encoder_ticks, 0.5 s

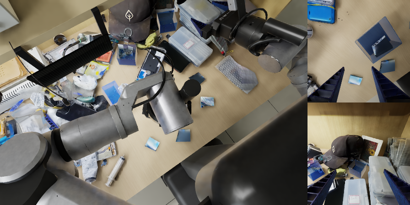R joints 10 -19 5 -135 -9 41 -81, 442 -220 214, 96 14 -26, 15 -99 1, 103. L joints -68 51 -77 -132 58 82 36, 236 89 90, 10 -9 -99, -70 -71 -1, 61. Camera 144 183 732, 22 -15 -96, -55 -84 0
2160,1834,2102,507,1941,2515,1122,103,1279,2628,1169,548,2712,2981,2453,61

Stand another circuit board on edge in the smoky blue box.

2160,1834,2102,507,1941,2515,1122,103,1689,3059,1116,409,2071,2387,2527,64
